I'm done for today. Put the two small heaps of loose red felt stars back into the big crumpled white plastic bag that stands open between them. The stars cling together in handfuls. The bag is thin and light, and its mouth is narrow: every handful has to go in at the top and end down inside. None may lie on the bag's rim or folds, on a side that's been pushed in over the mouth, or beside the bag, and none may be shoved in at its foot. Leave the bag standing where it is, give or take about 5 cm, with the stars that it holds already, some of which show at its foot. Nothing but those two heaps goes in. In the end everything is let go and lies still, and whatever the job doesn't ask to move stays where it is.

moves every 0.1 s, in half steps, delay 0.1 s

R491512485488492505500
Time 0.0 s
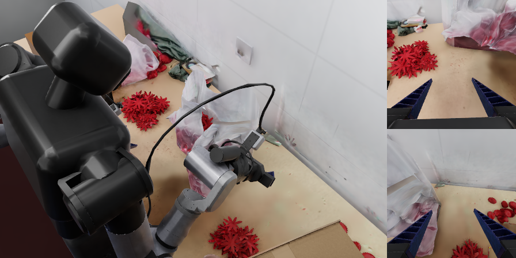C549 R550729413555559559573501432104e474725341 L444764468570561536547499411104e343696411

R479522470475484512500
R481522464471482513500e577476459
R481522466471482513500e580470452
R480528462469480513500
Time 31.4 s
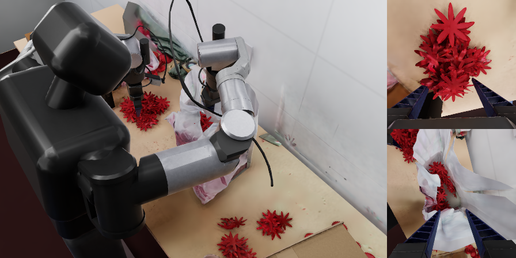C549 R524722462502596529593487535064e521662381 L442778517500600499528499404104e388686495

L500512498
L500508498
L500510498
L500514498
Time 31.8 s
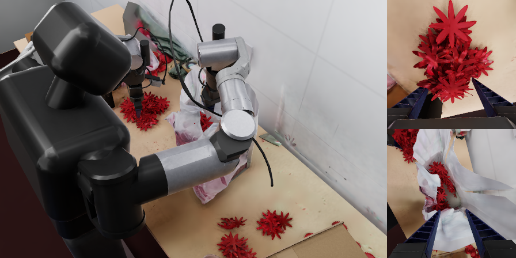C549 R524722462502596529593487535064e521662381 L442780517500600499528499404104e388687495

L500514498
L500510498
L500506498500500500460
L500500500500500500460
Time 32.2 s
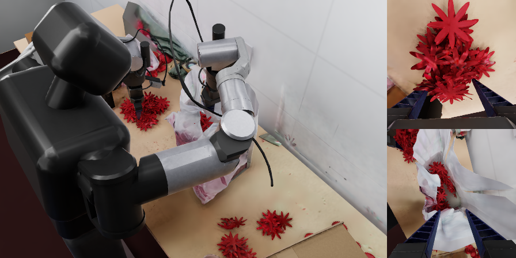C549 R524722462502596529593487535064e521662381 L442781517500600499528499404097e389687494

L500500500500500500460
L500502498500500500460
L499504494498500500460
L501504492498500500460
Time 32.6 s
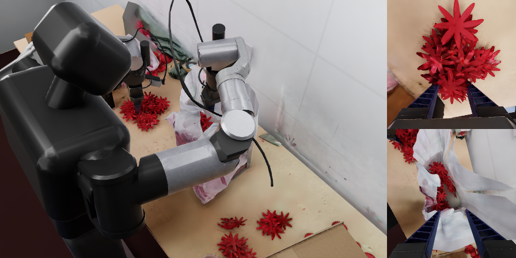C549 R524722462502596529593487535064e521662381 L442781519500600501529501404061e389687495

L501482492498500500460
L501458492498500500460
L501446494
L504444500
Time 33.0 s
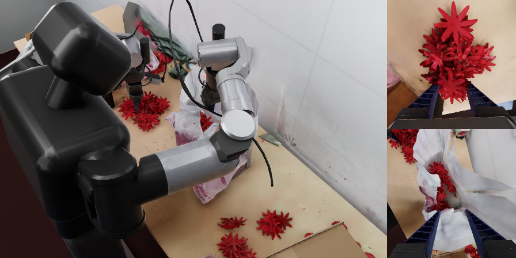C549 R524722462502596529593487535064e521662381 L441776518499600500529500404061e388685495

L504466500
L504488500
hold
hold
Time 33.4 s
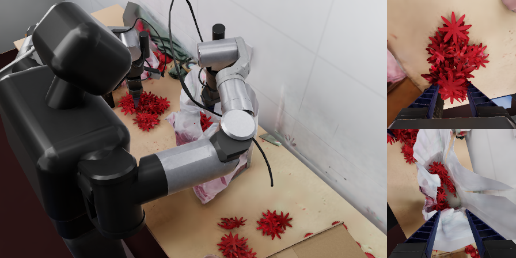C549 R524722462502596529593487535064e521662381 L442770518500600500529500404061e386682497

hold
hold
hold
R503450486500500500540 L500460500
R503400470500500500540 L500420500
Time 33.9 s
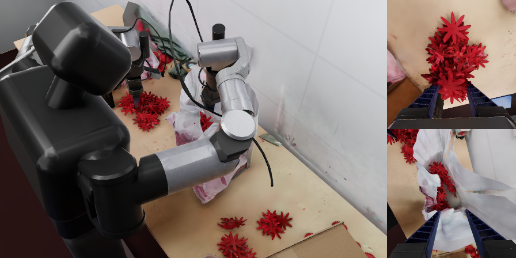C549 R523721461502596528593488535071e522661380 L441769517499600500529500404061e386681497

R518412438500522502525 L508400503
R525460405494540505506 L510402497
R531492383491544507500 L523404486502490496490
R531496383493544507500 L534404477501478494490
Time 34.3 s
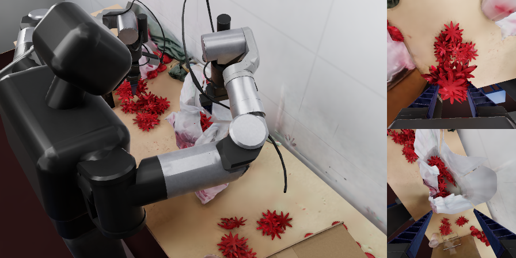C549 R527709446504597524598491517103e526655370 L442750517499600500531500405061e385672499

R535502380493544507500e525478403 L553406461499468492490
R533504382493544507500e517470402 L564408452499458492490
R545524399491546507500 L571410445501456490490
R547546417491544507500 L571412445501458490490e545460508
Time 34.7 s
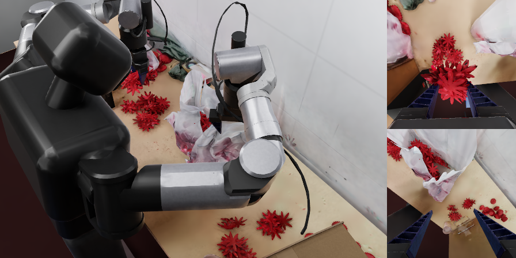C549 R535710422506598517599497484103e531653352 L452731508504600500556498417061e389667501

R554574437489546509500 L573412443499458490490e551454507
R564588454491546507500 L569412447501456492490
R567602462491548507500e500530498 L575420441501456492490
R567604464491548509500e499534510 L577426441501458490490
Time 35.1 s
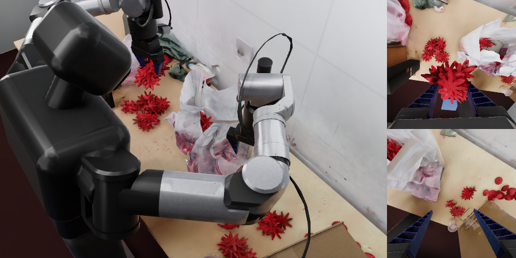C549 R546725410504600509588500452103e532658346 L466713497510600502581493442061e401660501

R567606464489548509500 L585446438499456490490e575462487
R565608466489548507500 L591460437499454492490e581458481
R542616478494530505500 L597476437501456494490
R521624486498514502500 L602486434501456492490
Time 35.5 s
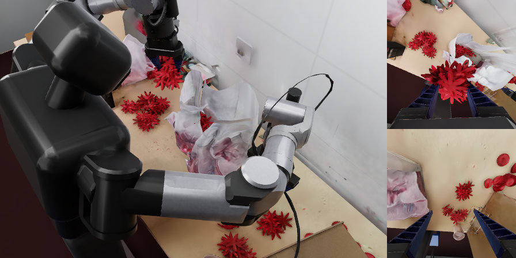C549 R559747404500600501569501428103e531666350 L484703484514599506595488473061e417654498

R505576491 L602492432499454492490
R504522496 L604490434499454492490e589468446
R506496503 L603492436499454492490e584460436
R504496504 L599494441501454492490
